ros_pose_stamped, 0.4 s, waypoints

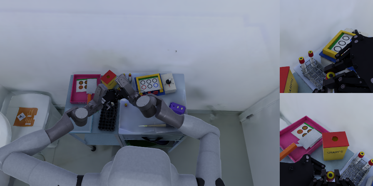R 478 121 163, 58 58 -57, 71 -71 0, 15. L 481 120 127, 66 -67 -34, -71 -71 0, 11. Camera 30 -1 1134, 40 1 -92, 2 -100 0
right_pose: {position: {x: 0.4781, y: 0.1209, z: 0.1629}, orientation: {x: -0.819, y: -0.340, z: -0.427, w: 0.177}}
right_gripper: {position: 0.0148}
left_pose: {position: {x: 0.4806, y: 0.1202, z: 0.1271}, orientation: {x: 0.757, y: -0.312, z: 0.530, w: 0.221}}
left_gripper: {position: 0.0113}

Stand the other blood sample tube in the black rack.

right_pose: {position: {x: 0.4781, y: 0.1209, z: 0.1879}, orientation: {x: -0.818, y: -0.340, z: -0.429, w: 0.175}}
right_gripper: {position: 0.0000}
left_pose: {position: {x: 0.4786, y: 0.1202, z: 0.1271}, orientation: {x: 0.758, y: -0.309, z: 0.531, w: 0.219}}
left_gripper: {position: 0.0000}
